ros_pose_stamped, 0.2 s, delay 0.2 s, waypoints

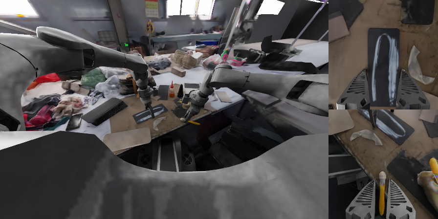R 219 -143 21, 6 24 -97, 97 -26 0, 44. L 299 144 9, 1 -6 -100, -84 -55 2, 119. Base. Head 0 44. Camera -238 23 561, 72 0 -69, 0 -100 0
right_pose: {position: {x: 0.2194, y: -0.1426, z: 0.0213}, orientation: {x: -0.788, y: -0.603, z: -0.097, w: 0.075}}
right_gripper: {position: 0.0438}
left_pose: {position: {x: 0.2990, y: 0.1436, z: 0.0087}, orientation: {x: 0.880, y: -0.475, z: 0.020, w: 0.023}}
left_gripper: {position: 0.1189}
base: {forward: 0.0000, left: 0.0000, turn_left: 0.000}
head: {pan: 0.000, tilt: 0.767}

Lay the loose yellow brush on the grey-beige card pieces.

right_pose: {position: {x: 0.2166, y: -0.1406, z: 0.0148}, orientation: {x: -0.786, y: -0.606, z: -0.095, w: 0.077}}
right_gripper: {position: 0.0373}
left_pose: {position: {x: 0.3018, y: 0.1449, z: 0.0094}, orientation: {x: 0.883, y: -0.469, z: 0.019, w: 0.020}}
left_gripper: {position: 0.1001}
base: {forward: -0.0001, left: -0.0005, turn_left: 0.000}
